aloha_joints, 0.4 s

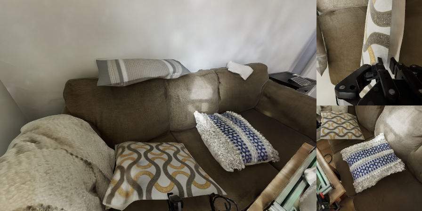R joints 84 61 -2 -96 -70 107 70, 283 502 376, 87 -29 -39, -35 20 -92, 19. Camera 148 672 937, 69 -45 -57, -51 -86 6
[1.467, 1.058, -0.032, -1.679, -1.221, 1.875, 1.230, 0.22]

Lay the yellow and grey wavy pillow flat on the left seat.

[1.507, 1.290, -0.009, -1.429, -1.152, 1.784, 1.228, 0.00]
